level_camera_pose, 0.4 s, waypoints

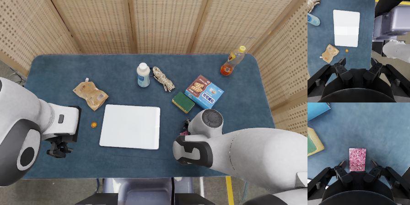R 208 859 146, 0 100 -1, 43 -1 -90, 85. L -259 569 95, 2 100 -3, 2 -3 -100, 85. Camera 877, 3 93 36, 100 -3 0
R552715287500600499543499410085 L435642274502600497502497400085

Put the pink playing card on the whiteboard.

R553715288500600501543501410085
